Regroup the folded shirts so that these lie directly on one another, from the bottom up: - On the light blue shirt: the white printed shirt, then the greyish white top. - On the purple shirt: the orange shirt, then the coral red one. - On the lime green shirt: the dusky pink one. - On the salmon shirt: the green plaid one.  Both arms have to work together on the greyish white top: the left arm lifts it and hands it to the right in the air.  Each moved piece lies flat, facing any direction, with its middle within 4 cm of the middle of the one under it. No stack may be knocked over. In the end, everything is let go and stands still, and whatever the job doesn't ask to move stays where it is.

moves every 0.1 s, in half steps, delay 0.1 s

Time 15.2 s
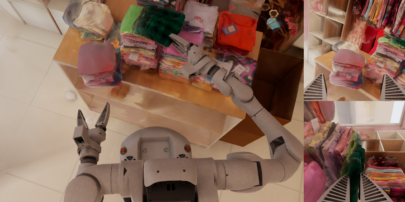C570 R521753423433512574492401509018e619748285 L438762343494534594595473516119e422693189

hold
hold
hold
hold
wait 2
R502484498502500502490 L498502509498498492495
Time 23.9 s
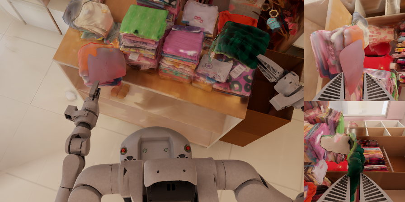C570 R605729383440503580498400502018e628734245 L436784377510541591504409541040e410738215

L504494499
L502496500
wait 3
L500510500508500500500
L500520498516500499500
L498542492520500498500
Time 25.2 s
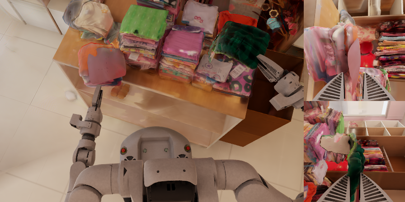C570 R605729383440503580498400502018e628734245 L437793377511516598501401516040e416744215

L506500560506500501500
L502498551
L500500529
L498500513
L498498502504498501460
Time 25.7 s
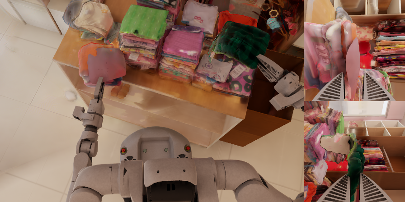C570 R605729383440503580498400502018e628734245 L438793387511512599501401512040e417751224

L498496500508498500460
L498498500504500499480
L498502502500500500493
L500502502500500500493
L500500502500500500493
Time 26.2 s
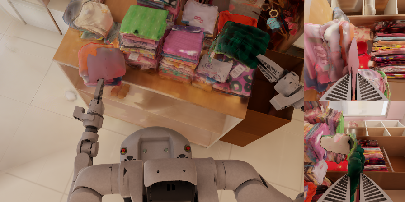C570 R605729383440503580498400502018e628734245 L438793387511509599500400509008e417751224

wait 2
L500486500
L500470500504500499493
L499436496508500500493
L499412494508500500493
L502390489506502499493
L505380487504504497493
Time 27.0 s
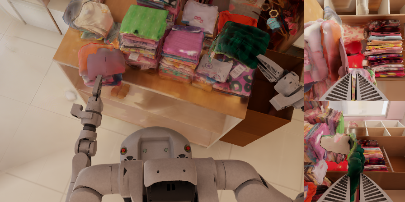C570 R605729383440503580498400502018e628734245 L438778387511504599501400504008e417749221

L513366483502506500493
L518358480502508500493
L531368492502508500493
L540384506502510500493
L550412537502510500493
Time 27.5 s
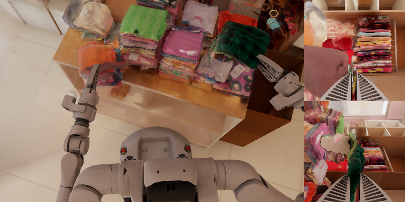C570 R605729383440503580498400502018e628734245 L442746385517503599500400503008e413742217

L567436560502512502493
L583460587504514501493
L591476606504514501493
L585484616504512501493
L583480618504512501493
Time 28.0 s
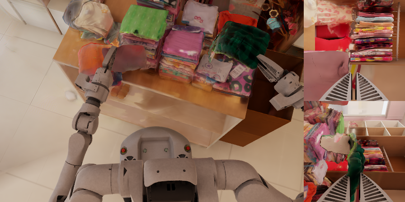C570 R605729383440503580498400502018e628734245 L463738403529504596499400504007e407752242

L578482611505510503493
L570482604505510503493
L546500578500506502493
L532516557496504503493
L517538531489502506493
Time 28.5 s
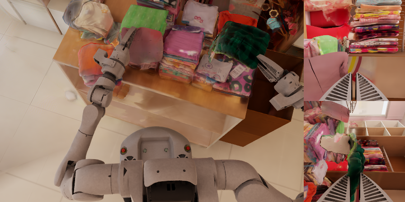C570 R605729383440503580498400502018e628734245 L482740426538505593501400505007e410758273

L503548516482500510493
L499538506482500510493
L497522505483498507493
L498504502487500505514
L500490502489500504506
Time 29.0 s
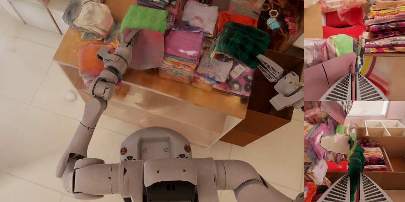C570 R605729383440503580498400502018e628734245 L483750429537522590508403521008e411757281

L498484502487500507522
L498480500485500505516
L498480502487500505522
L500482502491500504515e476462542
L502486502496500503507e477468525
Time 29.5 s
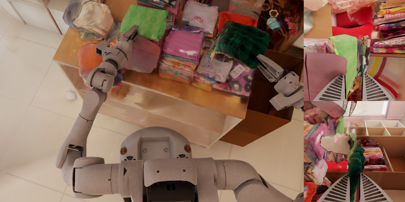C570 R605729383440503580498400502018e628734245 L483748429536534587513406532038e410754288

L493490504
L498496500
hold
hold
hold
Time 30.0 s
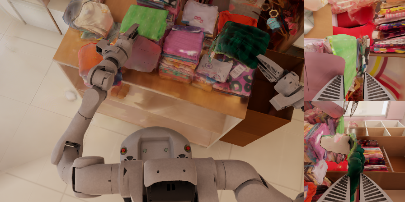C570 R605729383440503580498400502018e628734245 L483747429536536586514407533042e407751291

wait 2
L493500487
L489500474
L478504451
L472506432500498498500e452474432
L463510420505496497500e448472404
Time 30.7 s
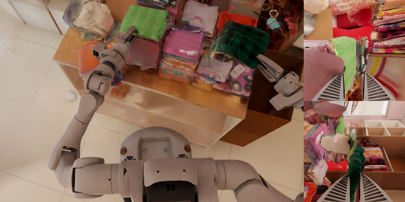C570 R605729383440503580498400502018e628734245 L480745423535534587513406532042e405750283

L449510419509492496500
L450526416507492496500
L447532421505490497500
L432548426500490498496
L416560429494488499500
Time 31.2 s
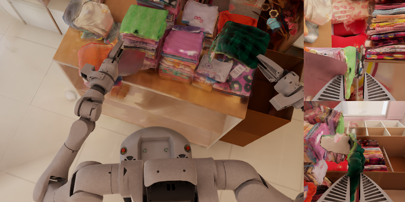C570 R605729383440503580498400502018e628734245 L462746403527524593508403523041e398745253

L407580435486488501491
L405588444482488502493
L402590450482486502491
L401586455482486502494
L414574460484488499493
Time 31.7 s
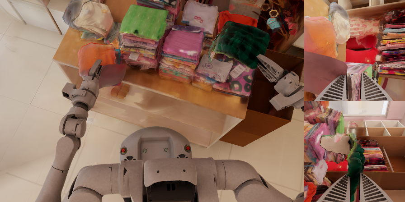C570 R605729383440503580498400502018e628734245 L439761392516534593507406534027e399739232

L428562468488490500500
L451544477492494500500
L466530482494496499500
L484516491
L497508495
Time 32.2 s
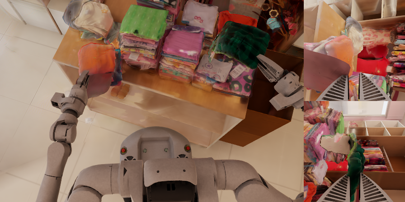C570 R605729383440503580498400502018e628734245 L425773386509542590504409542022e401735224

L502502498
hold
hold
hold
hold
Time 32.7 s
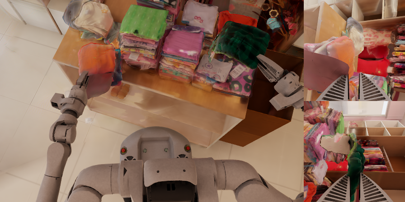C570 R605729383440503580498400502018e628734245 L425773386510542590504409542022e401735224

hold
hold
hold
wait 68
L500484498
L499470494502502500500
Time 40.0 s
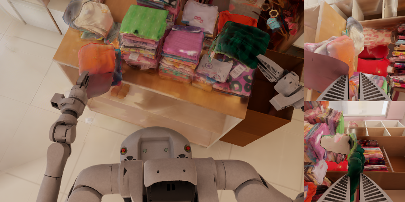C570 R605729383440503580498400502018e628734245 L424772386510542590504409542022e401734223

L500444490506504499500
L503428487506504499500
L505420485506504499500
L507418484506504499500
L510418488506504499500
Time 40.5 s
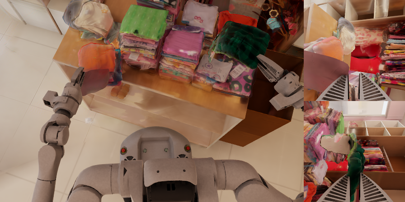C570 R605729383440503580498400502018e628734245 L423753383512537592504407537022e401732220

L513416493506506499500
L520404500508508500500
L526394505508510500500
L533388510506510499500e464476536
L534386516506510499500e456468546
